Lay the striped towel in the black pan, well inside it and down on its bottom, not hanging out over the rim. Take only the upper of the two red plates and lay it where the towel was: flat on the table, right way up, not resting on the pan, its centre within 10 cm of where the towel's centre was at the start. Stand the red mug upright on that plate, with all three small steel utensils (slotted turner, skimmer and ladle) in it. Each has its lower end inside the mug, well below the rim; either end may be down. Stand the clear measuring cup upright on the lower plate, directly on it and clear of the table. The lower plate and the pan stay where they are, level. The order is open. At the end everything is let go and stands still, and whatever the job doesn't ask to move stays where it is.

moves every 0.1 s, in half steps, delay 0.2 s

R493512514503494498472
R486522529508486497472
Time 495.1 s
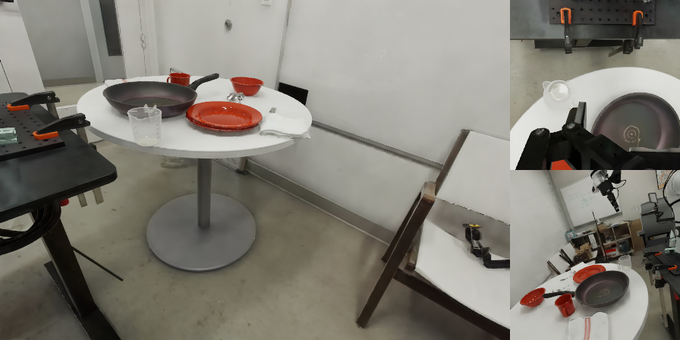C531 R412485418470595493428482567088e339394352

R476536547513478494475
R468546560514474493485
R462552569518470491494
R459554573519466489500
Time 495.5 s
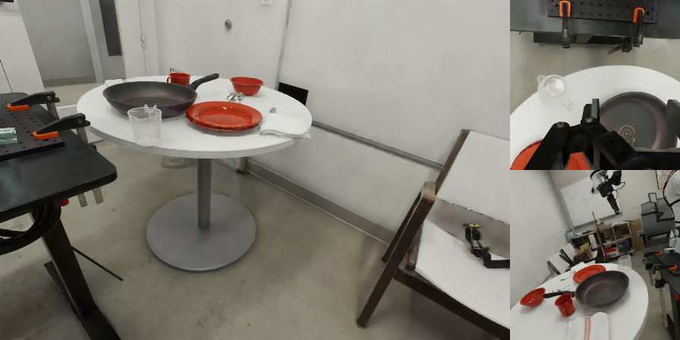C531 R410489422472596494422481560060e340394351

R462550566518468491500
R462550566518468491500
R462552569518466491500
R465548567519468492500
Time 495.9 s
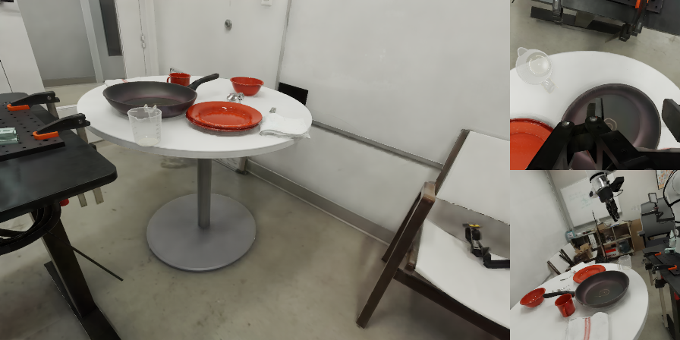C531 R405497432478597497413482545060e341394351

R464552569518468491500
R466554571518466491500
R468550567515468490500
R466552568515468490500
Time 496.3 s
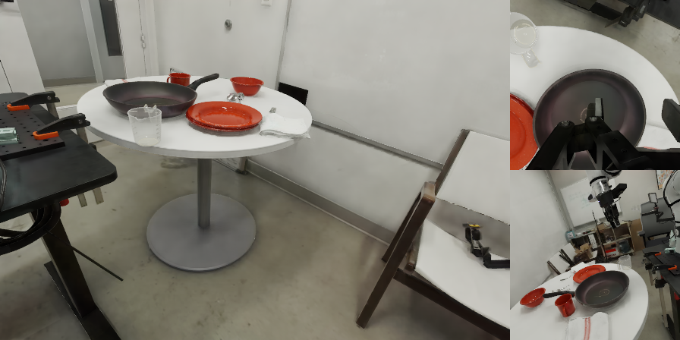C531 R399504442483599501406484528060e343394353

R466554571515466490500
R468550567513468491500
R466552568512468489500
R466554571512466489500
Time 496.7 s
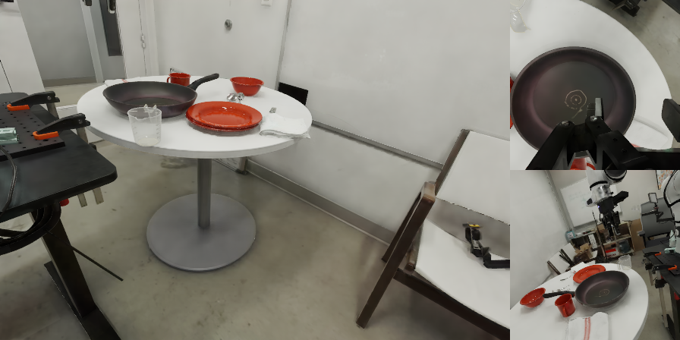C531 R394512452488599505401488512060e346393358

R467552570512468489500
R466554571512468489500
R467556573511466488500
R469552569511468488500
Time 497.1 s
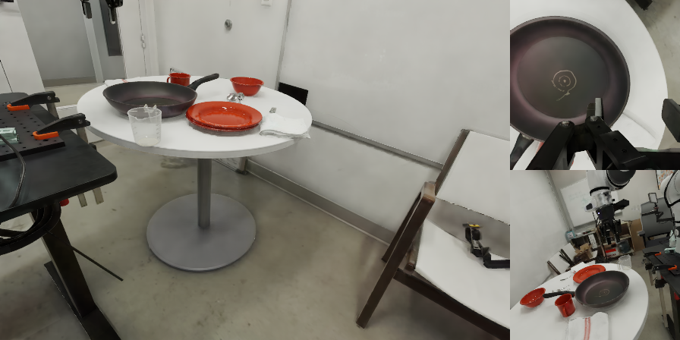C531 R389519461493599509400494495060e350392365

R467554570511466488500
R467556573510466486500
R472552569508468487500
R472554574507466486500
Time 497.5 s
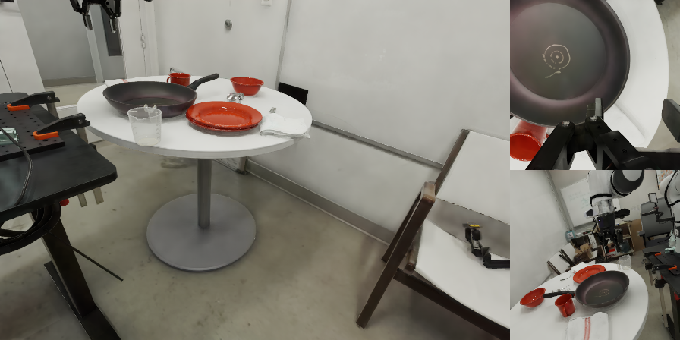C531 R383527471498599513402501479060e352392375

R474554580506464484500
R476550579506466484500
R473552583506466484500
R471554587506466484500
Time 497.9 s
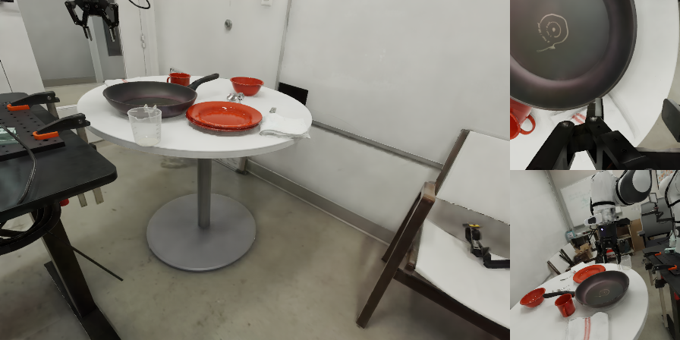C531 R378534479503599516408509463060e355394386

R472552584506470484500
R468554586506470484500
R469556588506470484500
R473554583506472484500
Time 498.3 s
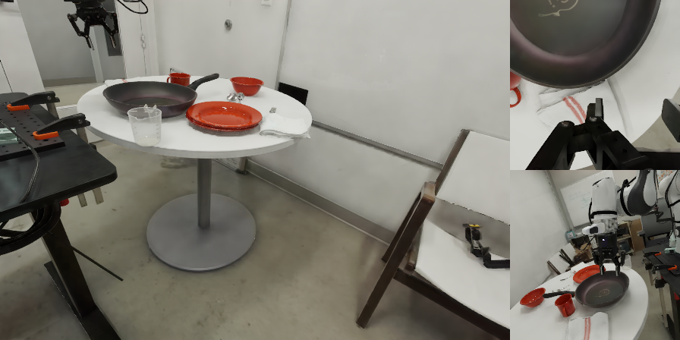C531 R373542489508598519417517447060e356398399

R473556585506472484500
R473554585505472482500
R476552583505474482500
R484538566504482488500
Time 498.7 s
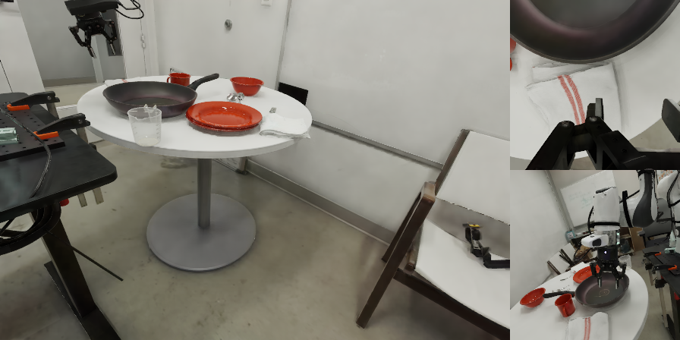C531 R368549498513597523428525435060e355403410

R488532561505484489500
R492526553505486489500
R494522549505486489500
R492520546504488492500
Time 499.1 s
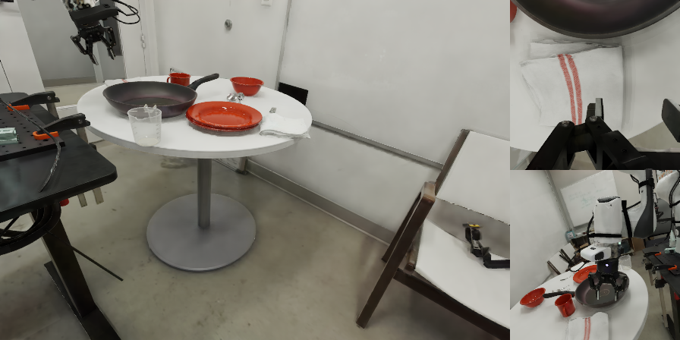C531 R364555505516596524436529428060e352408418

R492518542504490492500
R494514538504492495500
R496512534504492495500
R495510532504492495500
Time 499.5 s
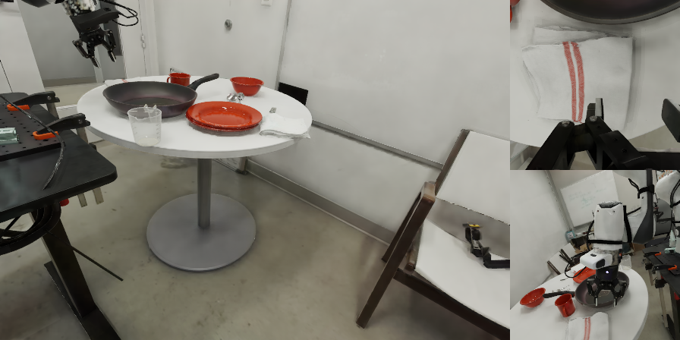C531 R363558509518595526442531425060e349411422

R497510531504492495500
R497508528504494495500
R499506524505496497500
R500502522
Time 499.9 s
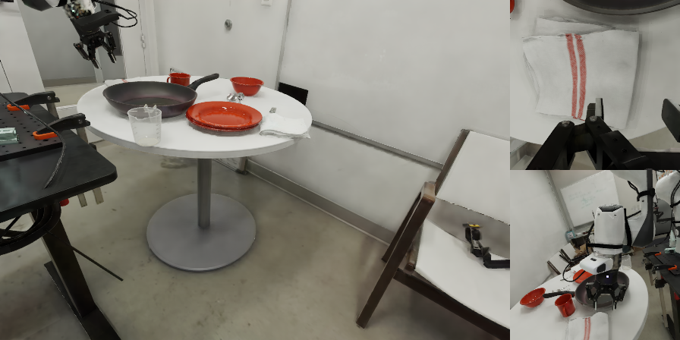C531 R362559511519595526445532423060e348413424

R502500518
R501498516
R501498516
R500496514
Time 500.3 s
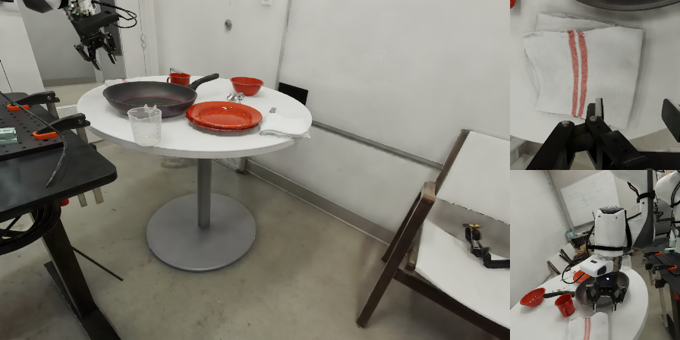C531 R362560512519594527446533422060e347414425

R501498512
R501500509
R501500504
hold
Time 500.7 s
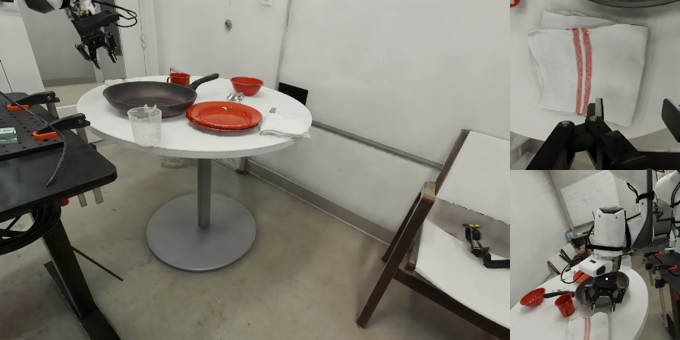C531 R362560514520594528446534423060e347414426

hold
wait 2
R502528503
R504556507
R506580508
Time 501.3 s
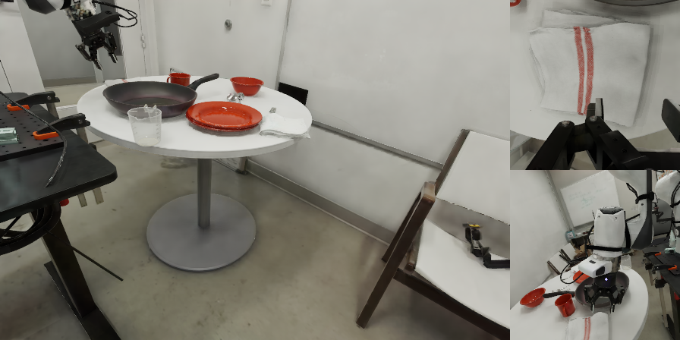C531 R362560514520594529446535423060e346416427

R507588510497502499500
R506582513
R504554517
R503542515
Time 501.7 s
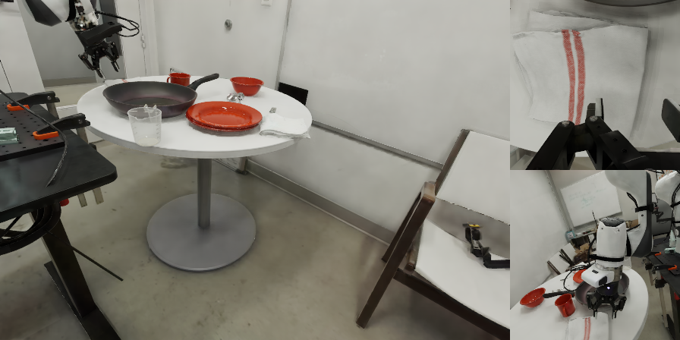C531 R363571514520594527446534423060e344422432

R503532512
R503530508
R502528506
R501524504
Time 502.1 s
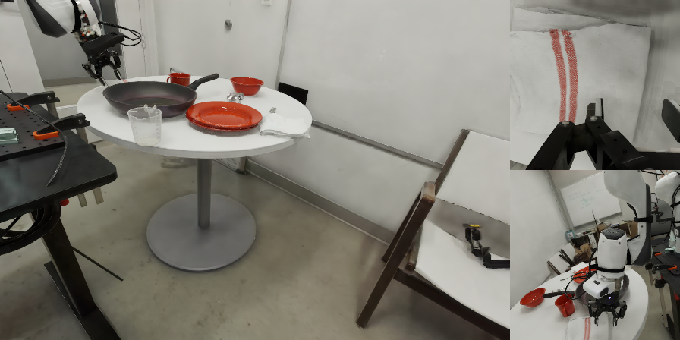C531 R363577515520594527446534423060e343427437

R501520504
R501514504
R504512502
R507510500
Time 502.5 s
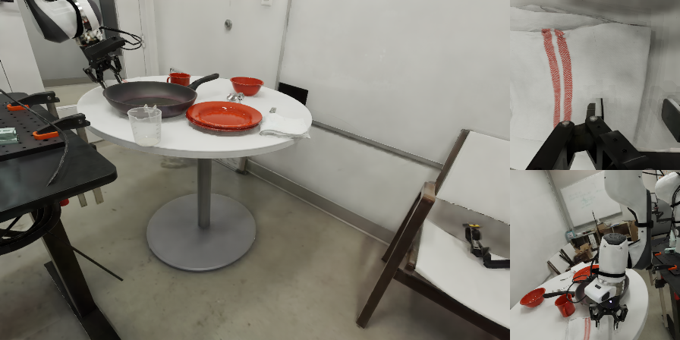C531 R363580515520594527446534423060e342430438

R508510497
R508512497
R506508498
R503506501
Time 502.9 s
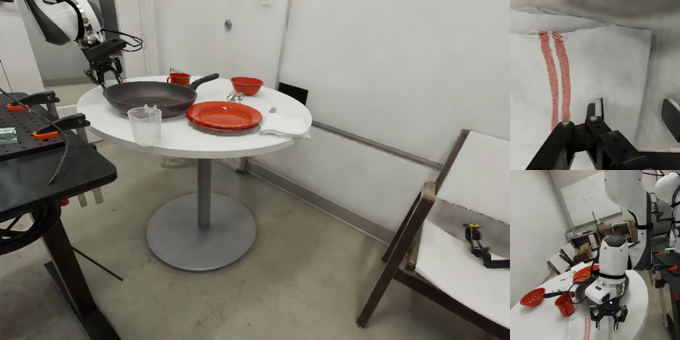C531 R364581515520594527446534423060e342431439

hold
hold
R500502500501502502460
R500502500501502502460
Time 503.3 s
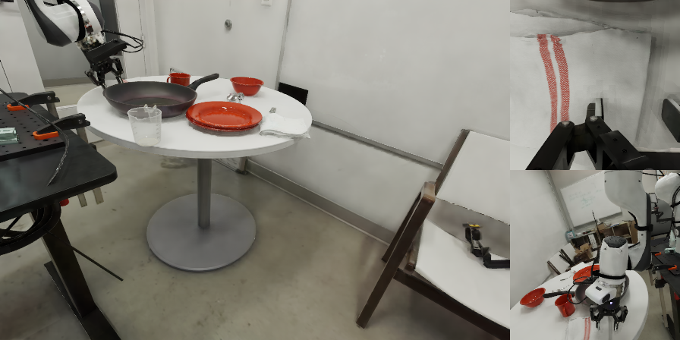C531 R364582515520594527446534423060e341432439

R502502499500502500460
R502502499500502500460
R501504497500502500463
R499506496500502500472
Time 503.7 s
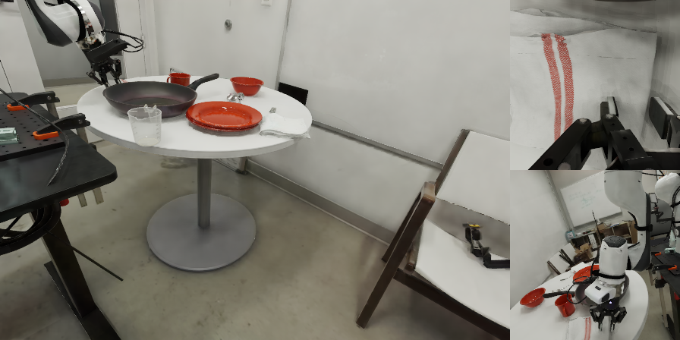C531 R364582515520594528446534423028e341432439

R499504496500500500481
R501504494500500500490
R501504494498500501491
R501502494498500501491
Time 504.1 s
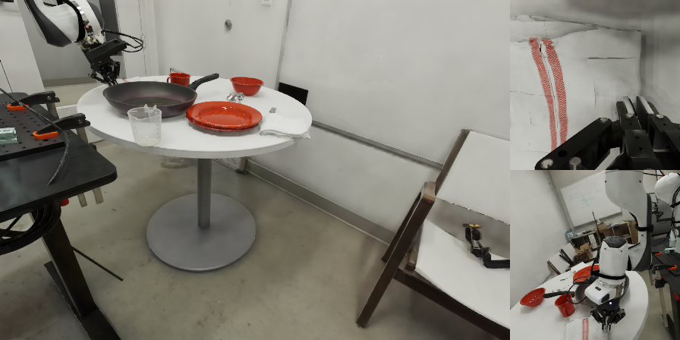C531 R364582516520594528446535424009e341432439

R501502494
R501502494
R501502494
R501502494
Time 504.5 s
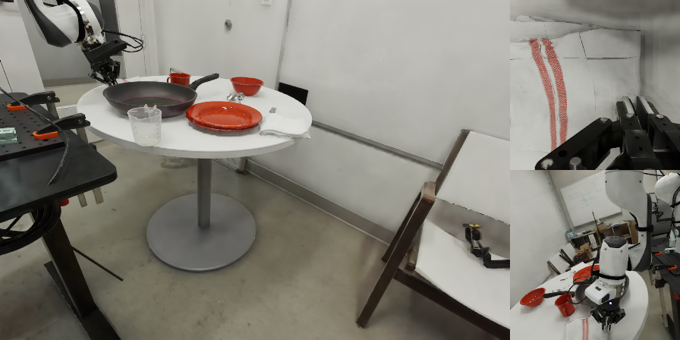C531 R364582516520594528446535424009e341432439

R501502494
R501502494
R501502494
R501502494
R501502494
R501502494
R501502494
R501502494
R496468491
R493434486
R492394481
R493358478497496499491
R500328478494492499491
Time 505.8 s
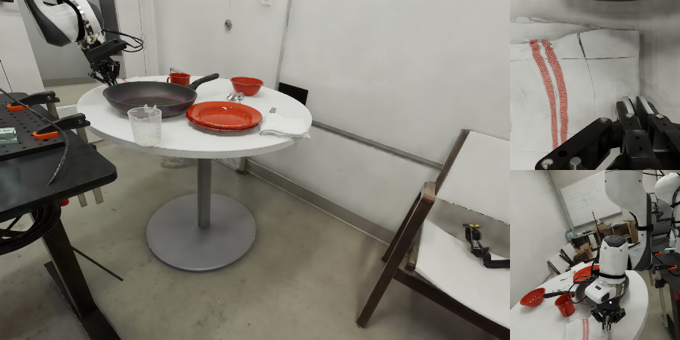C531 R364580515519594528444534424009e343428437

R503358479494492499491
R511352476492488498491
R519350475490484499491
R526336478486478500491
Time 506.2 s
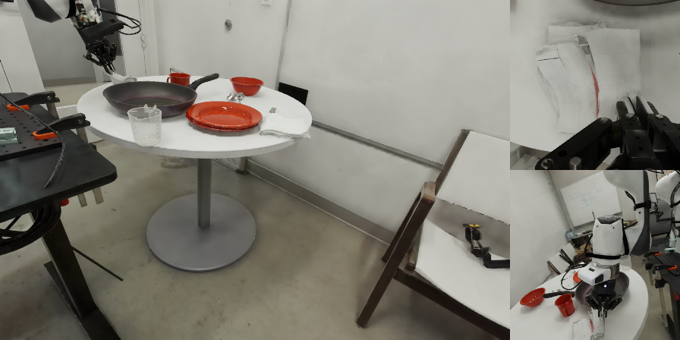C531 R364562515518595527446533423009e350416427

R537322480484476501491
R530360480487480499491
R531362477487478499491
R542368472486474500491
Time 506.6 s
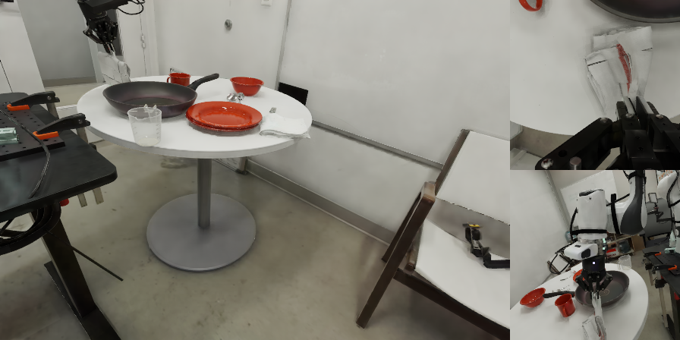C531 R368541515514597522452526416009e357406414

R559360473482470502491
R577372475482470502491
R585392479485470503491
R583414481485472503491
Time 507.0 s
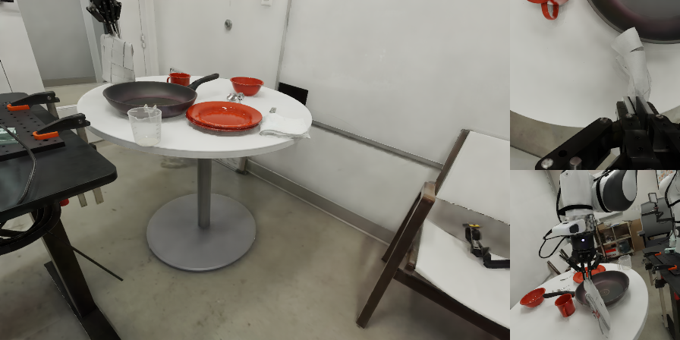C531 R376526511510598515461518410009e358400404

R559442487489478502491
R562458488491480504491
R567468484491480504491
R582472482489478505491
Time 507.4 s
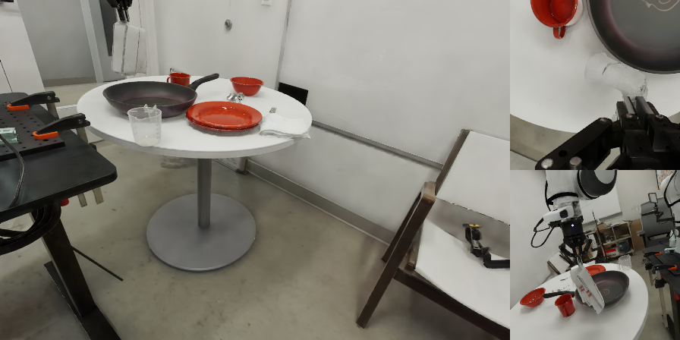C531 R388518508507599510471512405009e360398400

R570474489492484503491
R574480492493484504491
R574486492492482506491
R584492489490480507491
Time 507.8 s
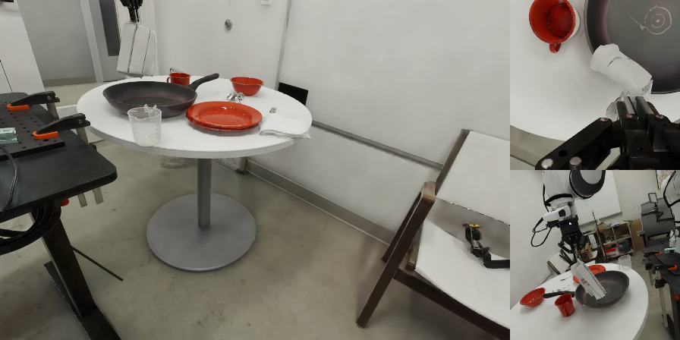C531 R399517504504600506478507403009e363399400

R569490495493484504491
R562510495493486504491
R553530493493486504491
R549542491493486504491
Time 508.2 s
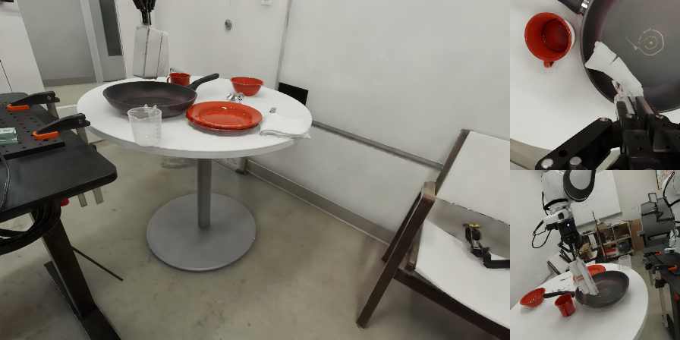C531 R409519501502600503484503401009e367400402

R537556490497490502491
R524566493498492501491
R514566496502494499491
R506568484503494498491
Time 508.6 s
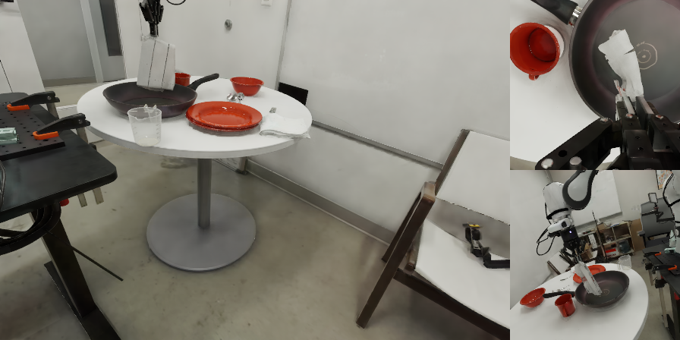C531 R414529498499600499488499401009e371403406

R503566469503496498491
R504556463503496498491
R504552452502496496491
R502554446504496495491
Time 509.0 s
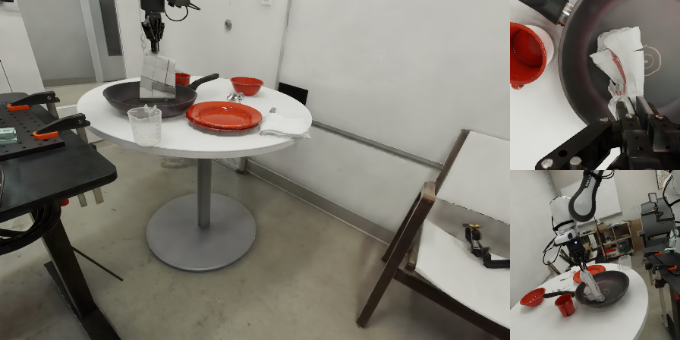C531 R414542494498600499489498401009e374406409

R503550447504496495491
R503554443504494495491
R504554442504494495491
R504544449502494496491
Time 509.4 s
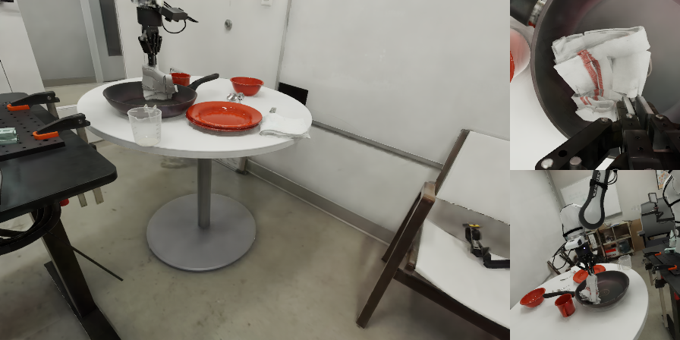C531 R413551486498600499488499401009e376407410

R503548447502494496491
R503550447501494494491
R504540456503494493491
R504542456503494493491
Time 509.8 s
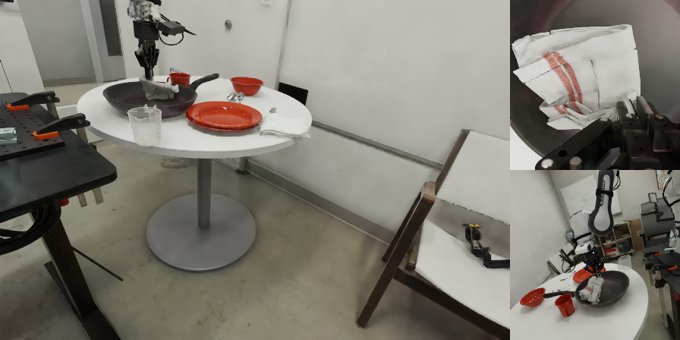C531 R412561478497600499488499401009e378409411

R505538461504494495491
R507534464502494496491
R508522476502494496491
R509516482502492496491
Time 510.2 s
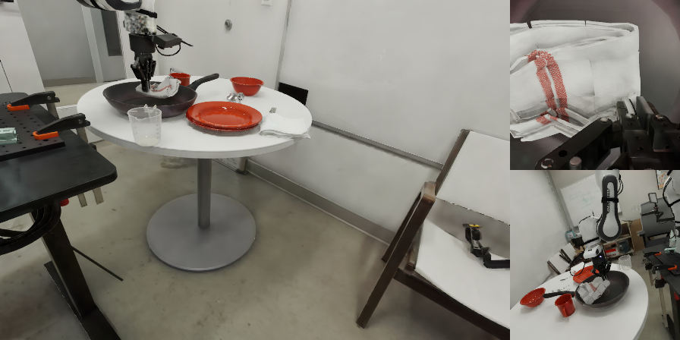C531 R411569470498600499487499401009e380411413

R510510486504492495491
R509508489504492495491
R508508490504492495491
R508506490502492496491
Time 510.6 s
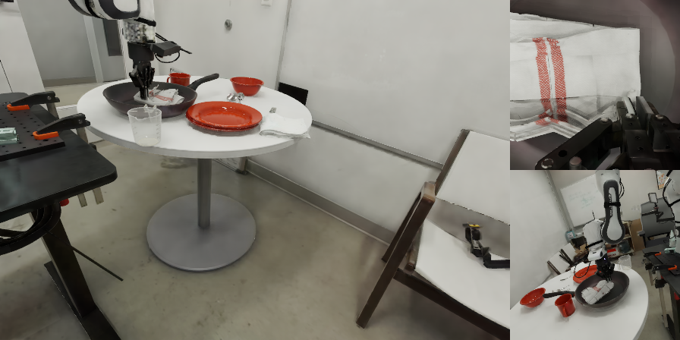C531 R411573467498600499487499401009e382413414

R509504489501492494491
R509504489501494494491
R509504489501494494491
R507500493502494496491
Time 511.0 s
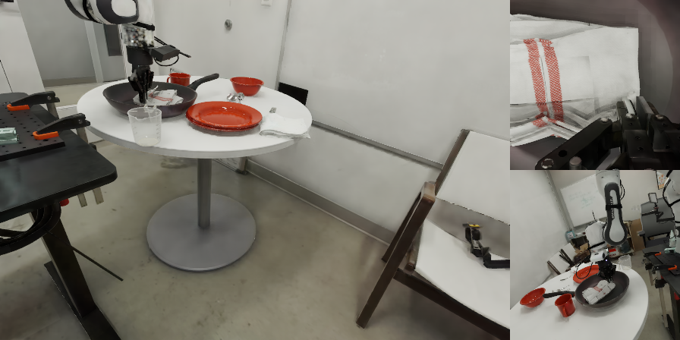C531 R411575465498600499488499401009e383414415

R508496497502494496491
R507492500502494496491
R510490501502494496491
R510490501502494496491
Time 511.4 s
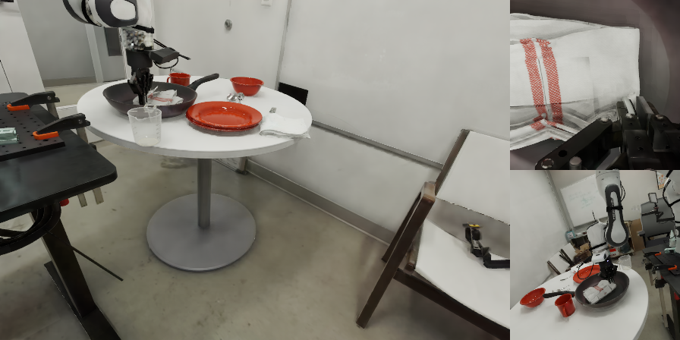C531 R411577464498600499488499401009e384415415

R510490501502494496491
R507490500502494496491
R504492499
R502492499
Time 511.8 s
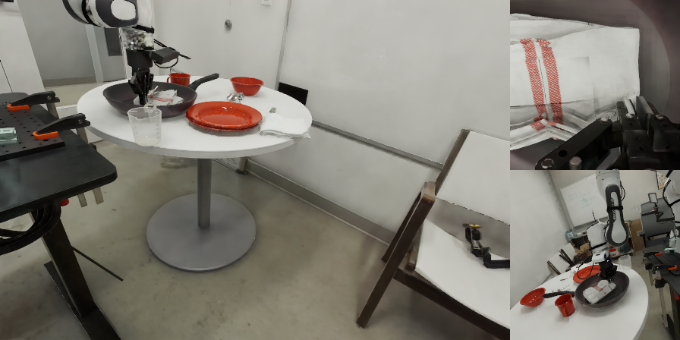C531 R412577464499600500489500401009e384415415

R502492499
R500492500
R500492500
R499494498
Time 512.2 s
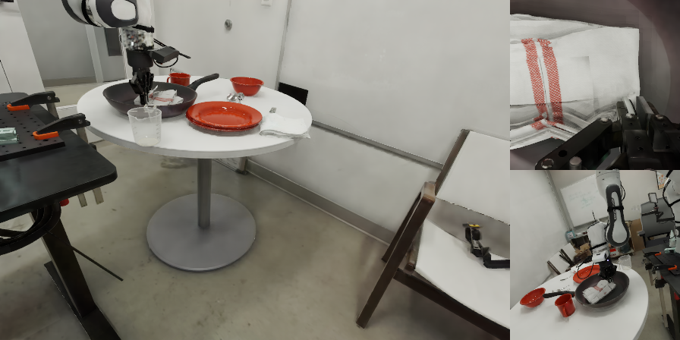C531 R412576464500600500491500400009e384415415

hold
hold
hold
hold
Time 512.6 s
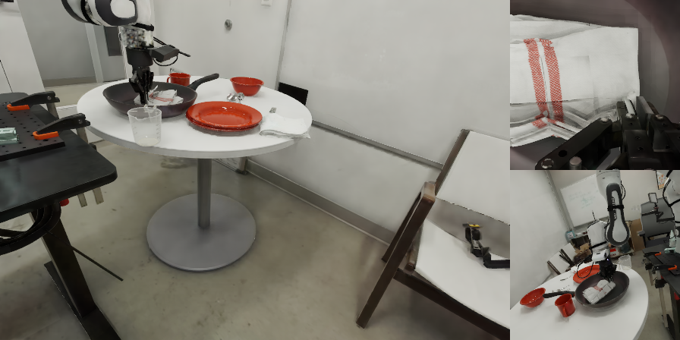C531 R412575464500600501491501400009e383414414

hold
R500502500498500501540
R500502500498500501540
R500502500498500501540
R500502500498500501540
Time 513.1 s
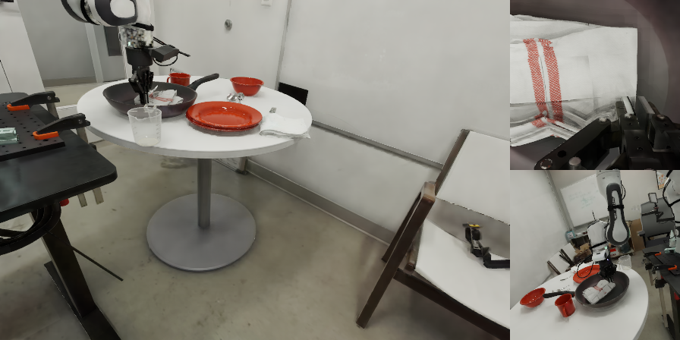C531 R412575464500600501491501400020e383414414

R501502502500500500537
R501502502500500500529
R501500504500500500520
R501500504500500500511
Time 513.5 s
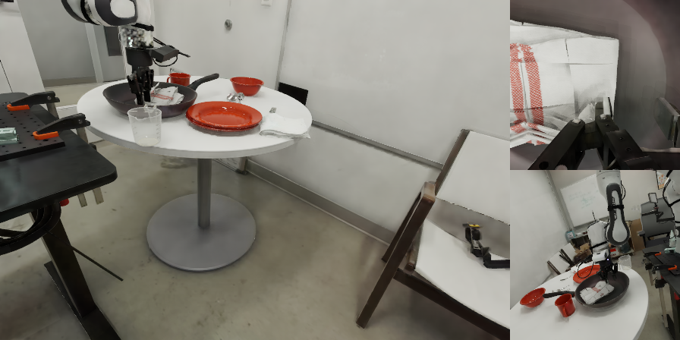C531 R412575463500600500491500400055e383414414

R501500504
R501500504
R501500504
R501500504
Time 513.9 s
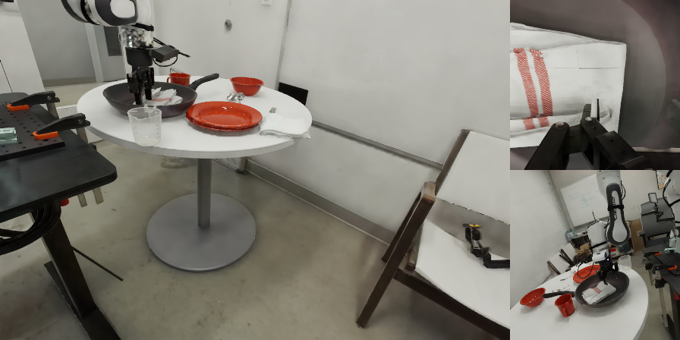C531 R412575464500600500491500400066e383414414

R499502503
R499502503
hold
hold
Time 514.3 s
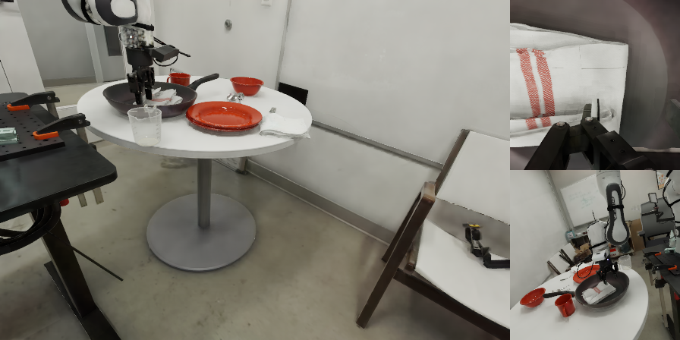C531 R412575464500600500491500400066e383414414

R502462506500504500500
R504424509
R521404506500522500500
R533396499502540499500
R544418487503554501500
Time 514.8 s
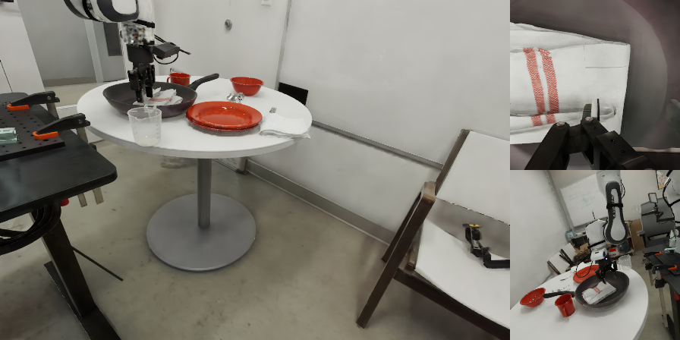C531 R413570466500600499490499401066e381411411

R546444479503558501500
R547472473501560502500
R547490473501562502500
R547500476501562502500
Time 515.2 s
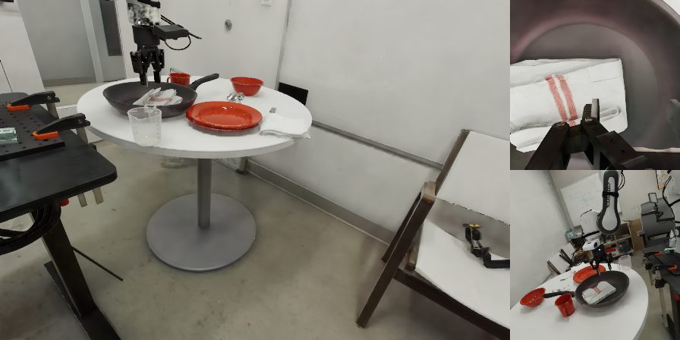C531 R421559464501600500466500406066e378406406

R549504479501564502500
R550506481501564502500
R553510482501564502500
R554512483501562502500
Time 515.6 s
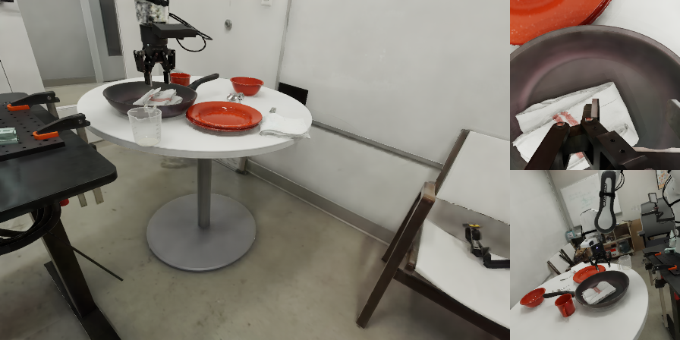C531 R428558460501600500440500420066e379406405

R554514483501562502500
R555514485501562502500
R555514485501564502500
R555514485501564502500
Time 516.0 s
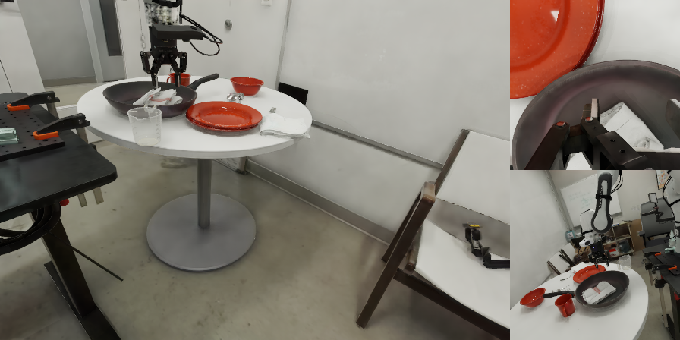C531 R436559457501600500419500441066e381407405

R555514485501564502500
R555516485501562502500
R555516485501562502500
R555516485501562502500
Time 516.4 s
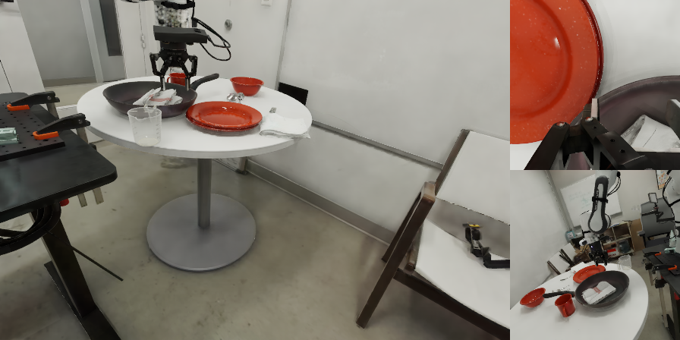C531 R443559454500600500406500467066e383409406

R557516484500562500500
R557514484500564500500
R557514484500564500500
R557516484501562502500
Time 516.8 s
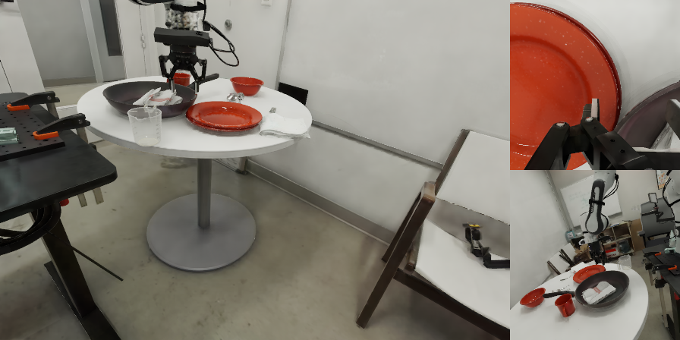C531 R451560451500600500400500495066e386411407

R556516487501562502500
R558516486500562500500
R559516484500564500500
R558516483500564500500
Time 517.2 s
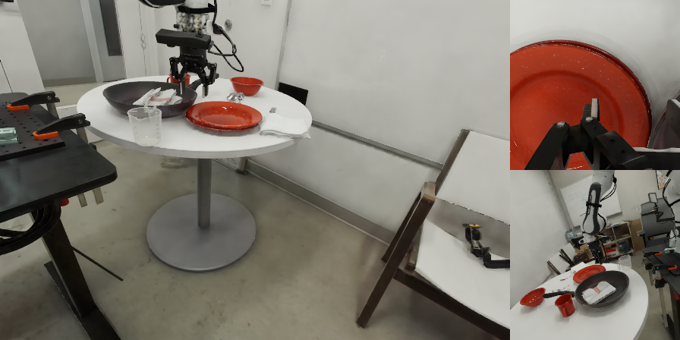C531 R459561448500600500403500524066e388413409

R557516484500562500500
R557518484500562500500
R558518486500562500500
R559518484500562500500
